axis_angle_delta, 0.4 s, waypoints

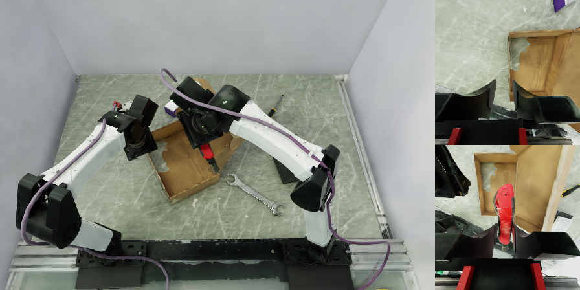R 259 38 252, 44 25 -86, 50 -87 0, 34. L 282 225 143, 42 19 -89, 45 -90 2, 40. Camera -189 2 958, 52 -1 -85, -1 -100 1

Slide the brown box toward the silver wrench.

right position: 4.7 9.9 -6.2; rotation: 0.53 -0.80 -0.27 6.5; gripper: 0.0
left position: -5.4 10.5 5.9; rotation: 0.16 -0.08 -0.98 13.0; gripper: 4.0
